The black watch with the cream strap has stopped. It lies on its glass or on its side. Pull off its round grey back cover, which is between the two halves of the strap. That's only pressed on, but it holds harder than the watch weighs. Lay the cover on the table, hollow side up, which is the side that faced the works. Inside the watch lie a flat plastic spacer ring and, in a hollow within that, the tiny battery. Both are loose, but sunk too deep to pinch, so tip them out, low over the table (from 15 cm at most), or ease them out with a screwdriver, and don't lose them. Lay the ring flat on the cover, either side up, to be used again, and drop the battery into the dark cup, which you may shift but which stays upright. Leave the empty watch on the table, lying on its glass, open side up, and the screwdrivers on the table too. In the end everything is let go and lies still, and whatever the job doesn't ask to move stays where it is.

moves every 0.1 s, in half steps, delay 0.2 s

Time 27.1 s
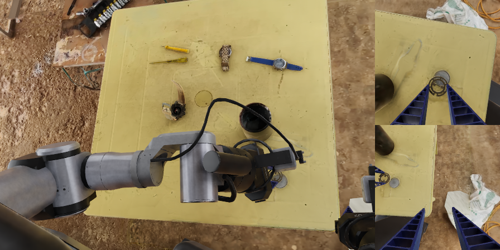C566 R536684261499587550600500502049e520629167 L498706279547588506514499401032e401635273

L503506497e503496510
Le501494510
L501498502502500499504
L501498502502500499490
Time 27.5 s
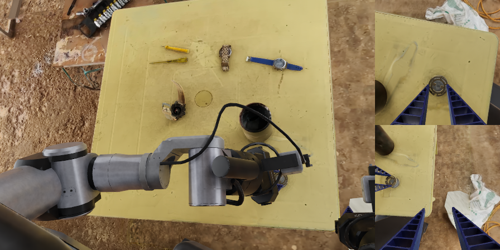C566 R536684261499587550600500502049e520629167 L499709279546588506514499401032e404635272

L502500499
L502500499500500500504
hold
hold
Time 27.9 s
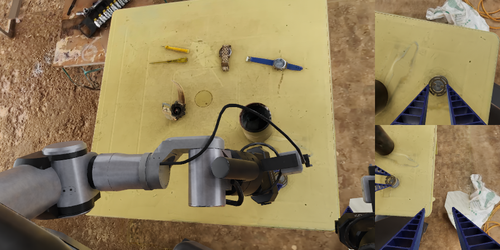C566 R536684261499587550600500502049e520629167 L499709279546588507514500401032e404635273

L502498499500500500490
hold
L500500500500500500504
hold
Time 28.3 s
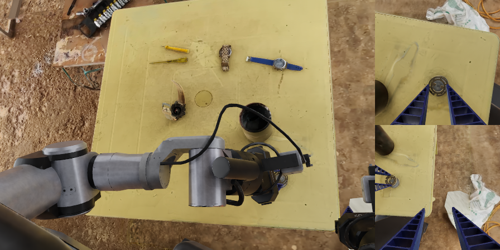C566 R536684261499587550600500502049e520629167 L499709279547588507514500401032e404635273

L499500498500500500490
L497510497
L496518495500500500504
L494522495
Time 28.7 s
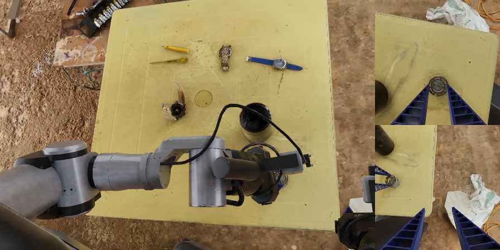C566 R536684261499587550600500502049e520629167 L499709279547588507514500401032e404635273

L497518497500500500490
L498514501e505492515
L500510500500500500504e504490520
L499504504
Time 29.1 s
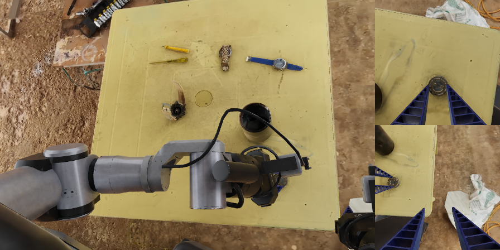C566 R536684261499587550600500502049e520629167 L499712278547588507515500401032e404635272

L498502501501500502490
hold
L499502502500500500504
hold
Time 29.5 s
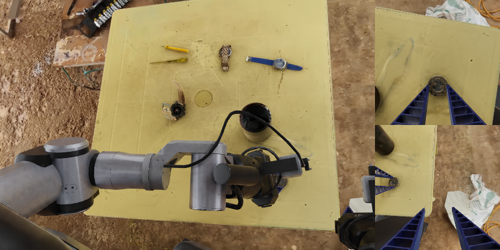C566 R536684261499587550600500502049e520629167 L499713278546588507514500401032e405634274

hold
L498500501500500500490
hold
L500500500500500500504
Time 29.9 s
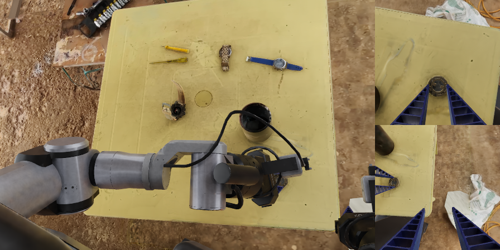C566 R536684261499587550600500502049e520629167 L499713278547588507514500401033e405634274

hold
L500500500500500500490
L500500500500500500514
L500500500500500500512
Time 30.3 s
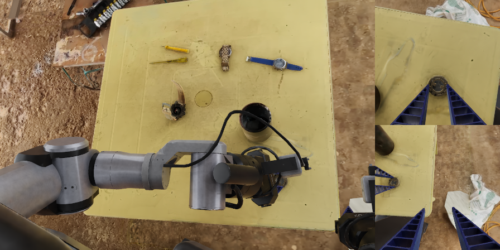C566 R536684261499587550600500502049e520629167 L499713278547588507514500401032e405634274

L500500500500500500508
hold
hold
hold
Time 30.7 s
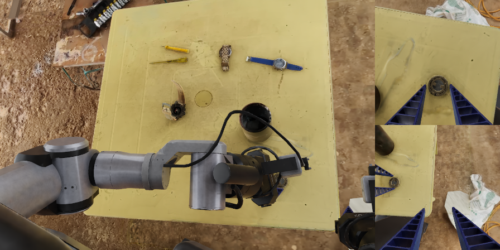C566 R536684261499587550600500502049e520629167 L499713278547588507514500401043e405634274

L500486500
L500470500
L478458511500506508500
L452456523501510516500
L423468537502516527500
L404480541502522535500e486460558
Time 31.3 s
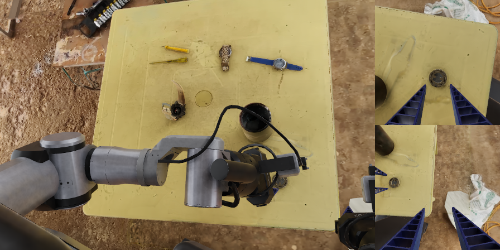C566 R536684261499587550600500502049e520629167 L494708279542591505511500401043e403632278

L393486548503524539500e489460553
L393488547501524539500
L401498540500520535500
L410508541503518532500
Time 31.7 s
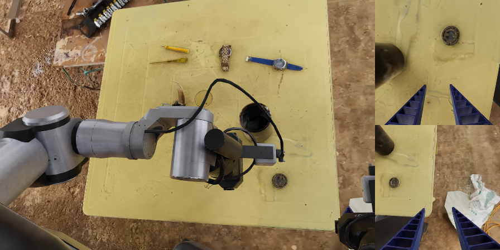C566 R536684261499587550600500502049e520629167 L474704286518598500495501400043e400625287

L448524522501510518500
L486532508
L500520500
L498508499
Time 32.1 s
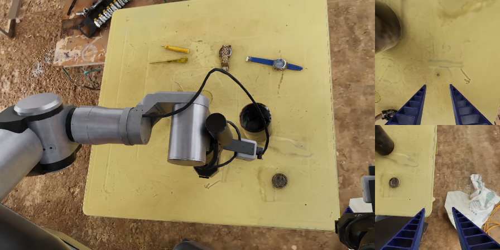C566 R536684261499587550600500502049e520629167 L460707292500600500485500401043e399622291

L500500500
hold
L501512502500502500478
L499524502500502500478
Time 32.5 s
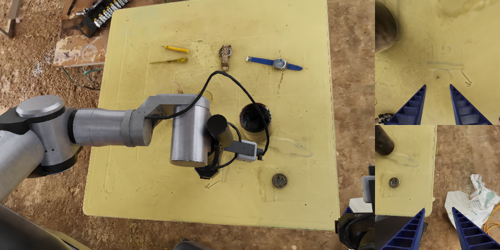C566 R536684261499587550600500502049e520629167 L459709292500600500485500401043e400623291

L498526501500500500487
L498524499
L499516498
L499510498
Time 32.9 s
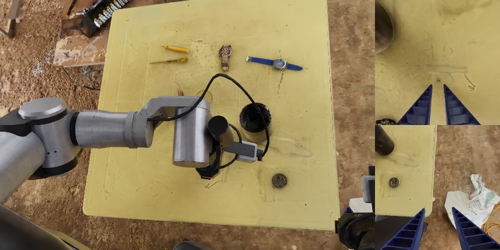C566 R536684261499587550600500502049e520629167 L459713293500600500484500401022e400623290

L502504499
hold
hold
hold
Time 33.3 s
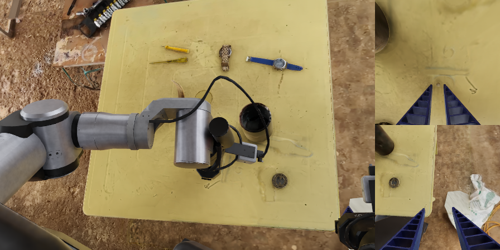C566 R536684261499587550600500502049e520629167 L459714292500600500485500401022e400624289

L500502500500500500478
L500502500500500500478
L500500500500500500490
L500500500500500500495
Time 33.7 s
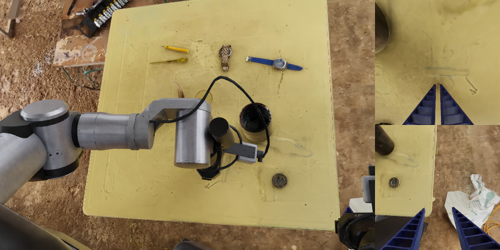C566 R536684261499587550600500502049e520629167 L459714292500600500485500401007e400624289

L500500500500500500495
L500500500500500500495
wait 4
L500484500
L500470500
L506446505
L509428510502502499495
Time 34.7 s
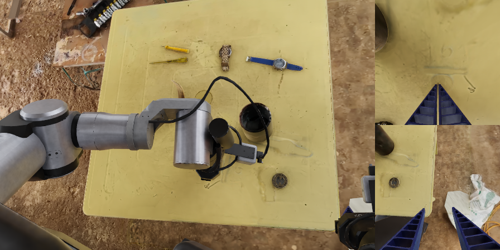C566 R536684261499587550600500502049e520629167 L459713292500600500484500401005e400623290

L527406521501512498495
L541394532501520498495
L558398547501532498495
L564412552502540499495
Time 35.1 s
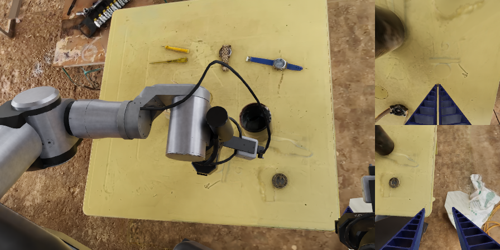C566 R536684261499587550600500502049e520629167 L461698294499600499478499402005e402618294

L571448556502548499495
L573480557502556499495
L564504554500536500495
L557514550500514500495
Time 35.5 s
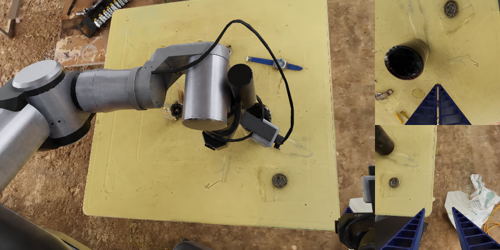C566 R536684261499587550600500502049e520629167 L475684304500600500447500415005e413609299

L541516538
L531512528
L515506514e525482494
L504500507e507486504
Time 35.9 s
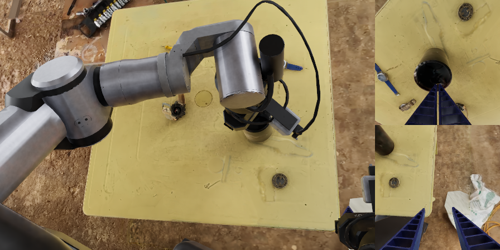C566 R536684261499587550600500502049e520629167 L486686312500600500436500423005e425605297

L498498507
hold
hold
hold
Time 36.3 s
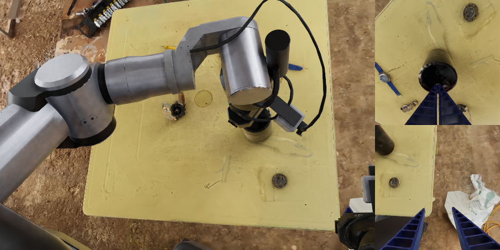C566 R536684261499587550600500502049e520629167 L487687313500600500437500422005e428603296

L499500502500498500525
L499500502500498500525
L500500500500500500518
hold
hold
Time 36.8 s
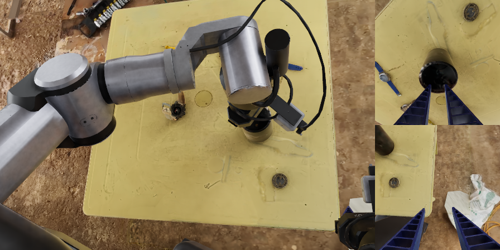C566 R536684261499587550600500502049e520629167 L487687313500600500437500422027e427603296

hold
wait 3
L500488500
L500478500
L501464502
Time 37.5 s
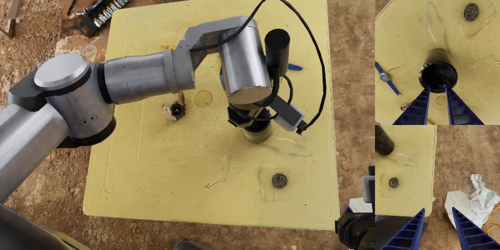C566 R536684261499587550600500502049e520629167 L487687313500600500437500422029e427602296

L502456501
L502460501
L502468501
L500484500
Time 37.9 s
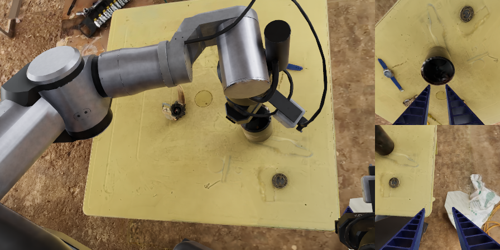C566 R536684261499587550600500502049e520629167 L487680313500600500437500422029e427600298

L501494502
Le499492504
hold
L497498505
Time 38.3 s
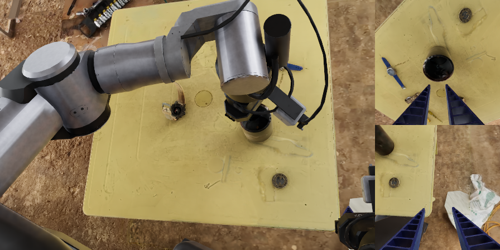C566 R536684261499587550600500502049e520629167 L487677313500600500437500422029e426599299

hold
hold
hold
hold
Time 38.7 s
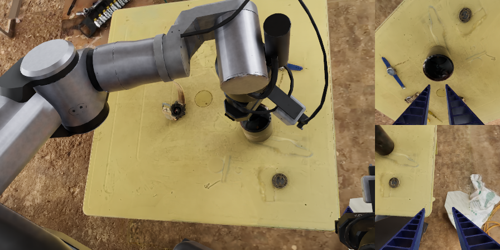C566 R536684261499587550600500502049e520629167 L487677313500600500437500422029e426598300

hold
hold
hold
hold
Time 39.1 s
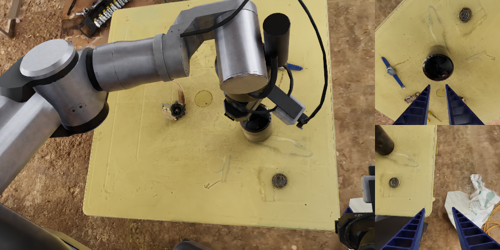C566 R536684261499587550600500502049e520629167 L487677313500600500437500422029e426598300

hold
hold
hold
hold
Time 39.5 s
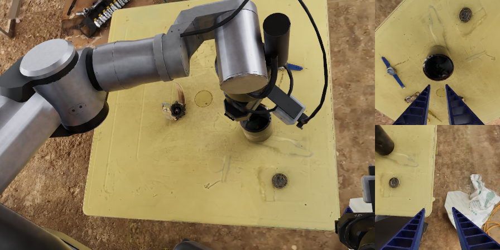C566 R536684261499587550600500502049e520629167 L487677313500600500437500422029e426598300

hold
hold
hold
hold
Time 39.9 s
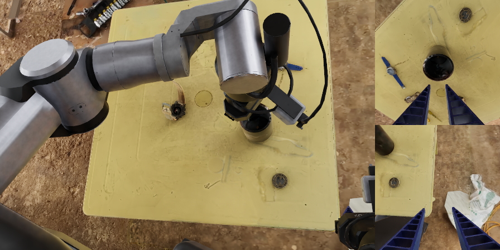C566 R536684261499587550600500502049e520629167 L487677313500600500437500422029e426598300

done
